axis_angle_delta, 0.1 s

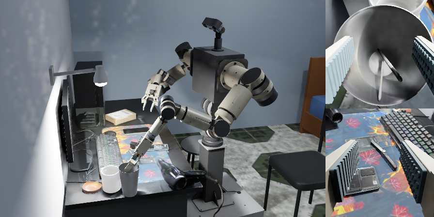R 409 -48 214, 50 73 -46, 85 -50 14, 36. L 648 430 140, 47 -28 -83, -50 -86 0, 52. Camera 948 1674 871, -32 -88 -34, -94 34 0

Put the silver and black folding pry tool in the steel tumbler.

right rotation: -0.12 0.83 -0.54 0.1; gripper: 3.7
left position: 0.0 0.0 1.4; rotation: 0.07 -0.38 0.92 0.1; gripper: 5.2
